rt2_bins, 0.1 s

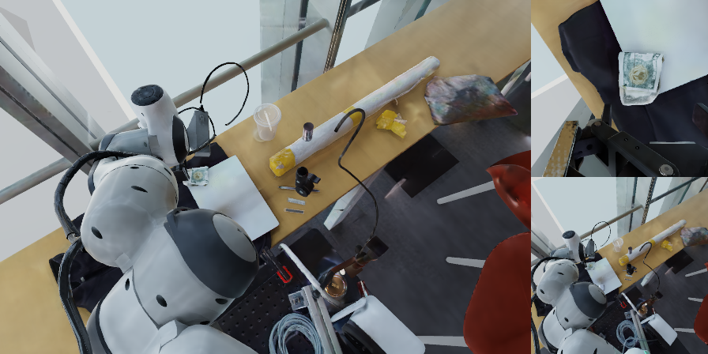R 725 -59 121, 0 -2 -100, -89 45 -1, 88. Camera 231 -21 967, 34 -24 -91, -57 -82 0

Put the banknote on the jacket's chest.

0 128 128 128 128 128 129 0
